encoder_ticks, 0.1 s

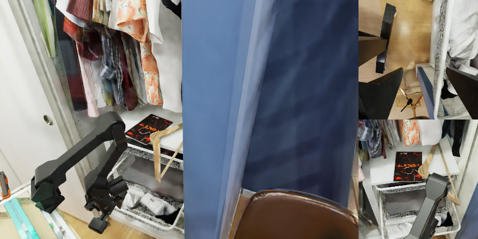R joints -37 153 22 50 -7 -127, 149 -91 -211, 18 0 -98, 98 1 18, 72. Camera -246 -594 674, 74 35 -57, 41 -91 -2
1625,3790,2295,2614,1973,602,72

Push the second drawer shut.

1625,3790,2295,2614,1973,602,72
